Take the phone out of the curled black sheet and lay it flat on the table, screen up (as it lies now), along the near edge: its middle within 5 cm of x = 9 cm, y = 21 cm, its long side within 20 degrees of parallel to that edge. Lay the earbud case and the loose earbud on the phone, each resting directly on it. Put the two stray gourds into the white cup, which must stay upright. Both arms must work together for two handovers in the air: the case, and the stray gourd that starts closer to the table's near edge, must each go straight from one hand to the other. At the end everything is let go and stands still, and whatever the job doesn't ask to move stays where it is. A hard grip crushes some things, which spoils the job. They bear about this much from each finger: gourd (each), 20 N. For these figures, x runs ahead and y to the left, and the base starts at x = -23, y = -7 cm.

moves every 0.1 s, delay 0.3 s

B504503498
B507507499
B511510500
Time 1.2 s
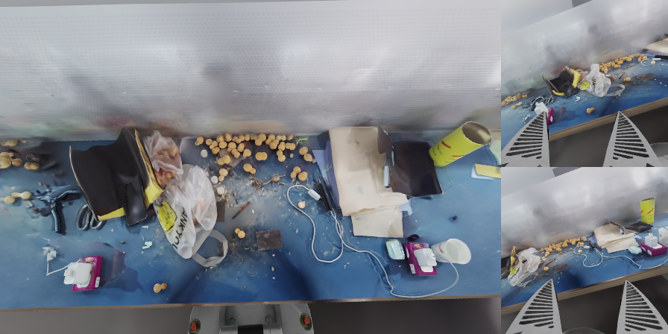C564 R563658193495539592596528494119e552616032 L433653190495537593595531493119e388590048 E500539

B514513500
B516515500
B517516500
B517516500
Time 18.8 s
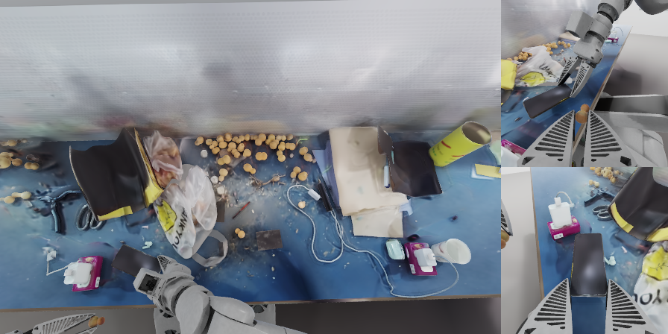C564 R429688250438576520531500595066e548631194 L403669222573558535544499410021e338593110 E500539

R514499491500490500490
R507499497500496500490
R502500501
hold
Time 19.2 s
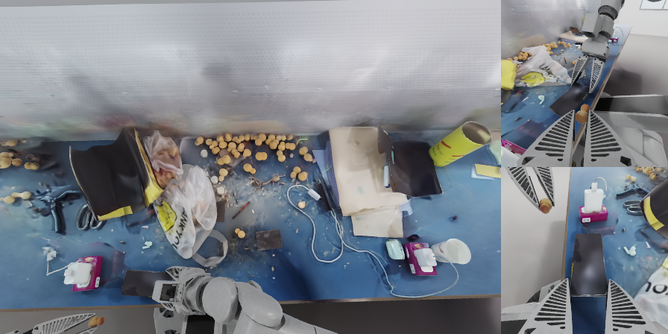C564 R438689241436577503505500600066e561621194 L403669222573558535544499410021e338593110 E500539

hold
hold
hold
hold
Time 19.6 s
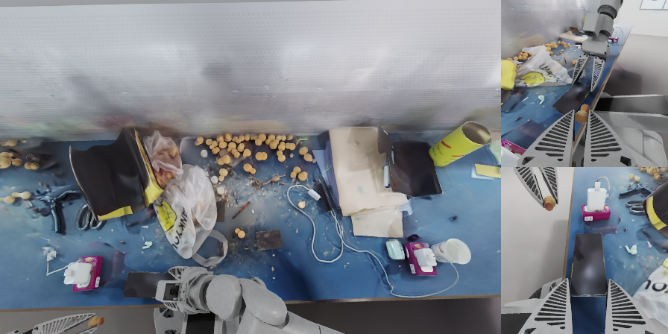C564 R439689241436577502503500600066e562620194 L403669222573558535544499410021e338593110 E500539

hold
R500502500
R500504499500500499490
R500509499500500497490
R501514500500500496490
R501513501
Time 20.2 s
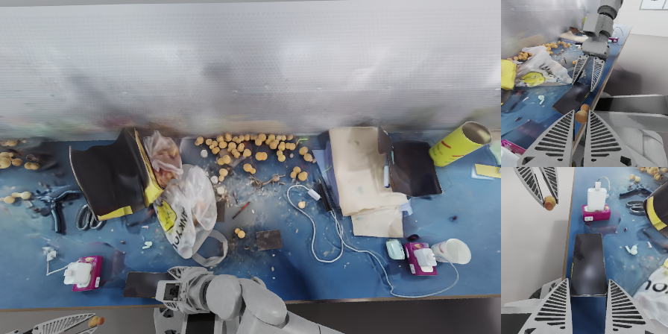C564 R439689241436577502503500600066e562620194 L403669222573558535544499410021e338593110 E500539

R501511501500500498490
R501508501
R500505500
R500502500
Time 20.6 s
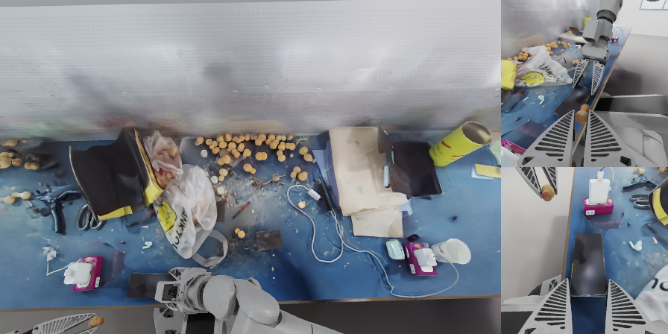C564 R439694241439579502502500600066e560621195 L403669222573558535544499410021e338593110 E500539

hold
R500501500500500500518
R500502500500500500518
R500501499500500500517
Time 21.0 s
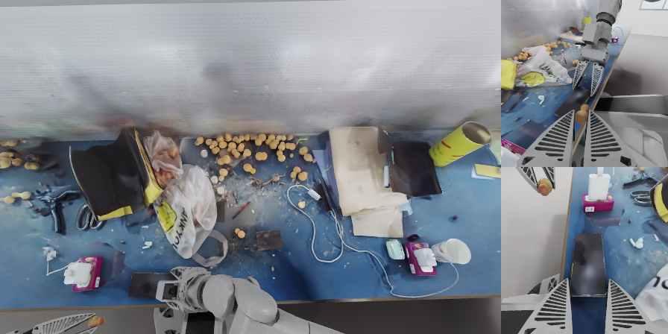C564 R439695241439579502502500600066e559621195 L403669222573558535544499410021e338593110 E500539

hold
hold
hold
hold
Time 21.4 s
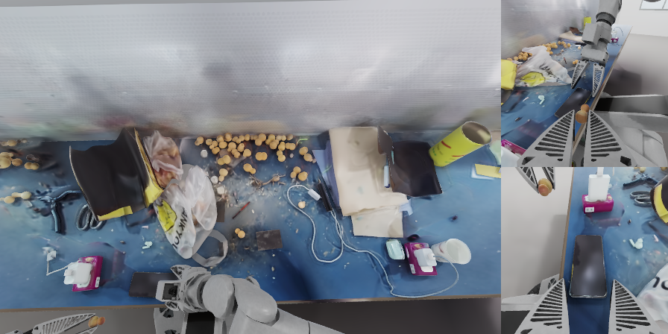C564 R439695241439579502502499600081e559621195 L403669222573558535544499410021e338593110 E500539

R502497500
R503492501
R500486508500500501500
R497481515500498501500
R490483527500496503489
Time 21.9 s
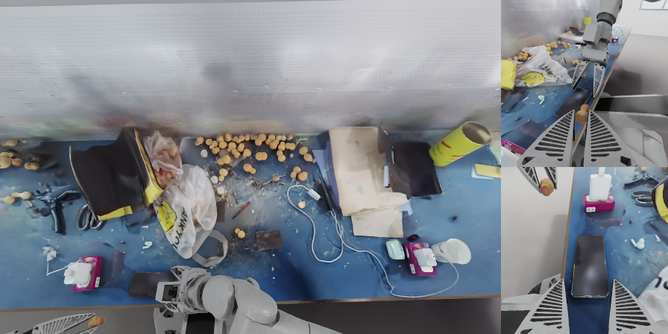C564 R439695240439579502502500600082e559621195 L403669222573558535544499410021e338593110 E500539

R482485538501494505489
R479488541501493505485
R477488543501492505491
R476488543500492505487
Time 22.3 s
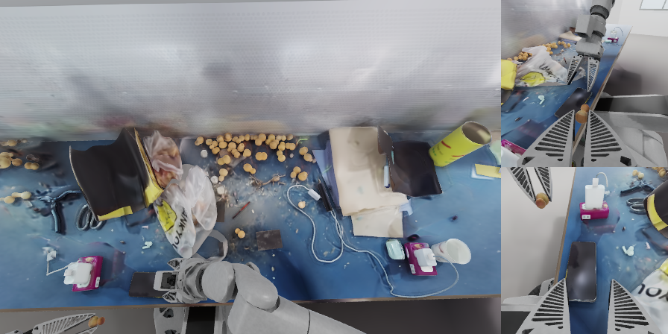C564 R437690247437578499498501600073e556619199 L403669222573558535544499410021e338593110 E500539

R476488542500493505491
R480493534501494504489e459500516
R484498526501495504493e463501511
R489502512500497503495
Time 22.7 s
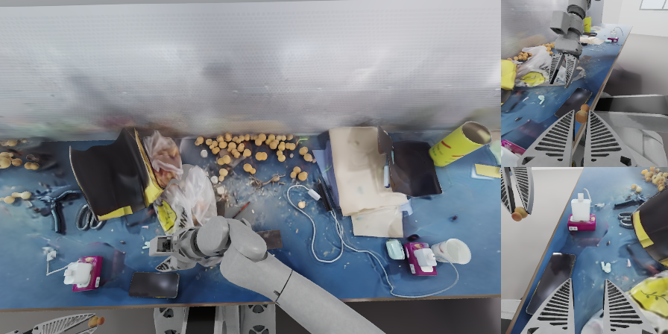C564 R429687263433574491488501599053e543617208 L403669222573558535544499410021e338593110 E500539

R495504504
R498501501
hold
hold
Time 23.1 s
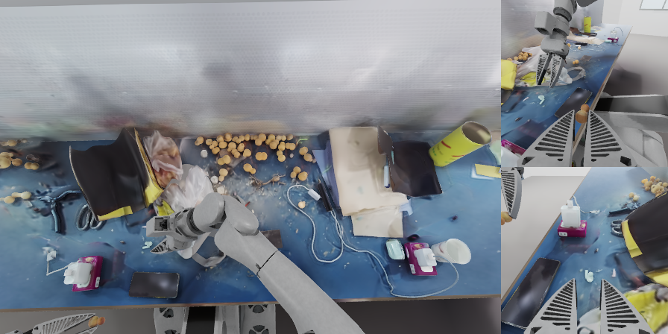C564 R424687272431571488483500599043e531617212 L403669222573558535544499410021e338593110 E500539

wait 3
R496503500
R493506500
R487512499500499500495
R483517499500498500495
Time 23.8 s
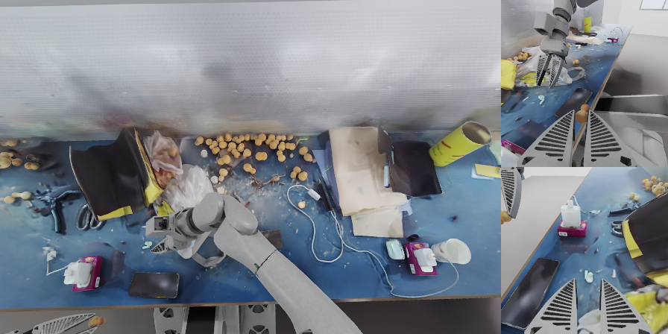C564 R423687272431571488483500598043e529618212 L403669222573558535544499410021e338593110 E500539

R483515497
R486511496
R492508498
R495505499
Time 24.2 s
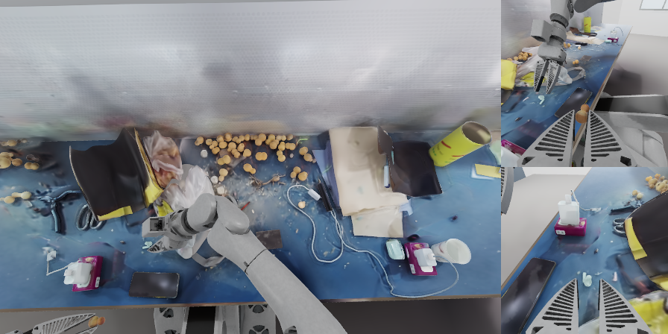C564 R419692272431571487481500598037e524619212 L403669222573558535544499410021e338593110 E500539

R497503500500500500495
R499502500500500500495
R499501500500500500494
R500501500500500500494
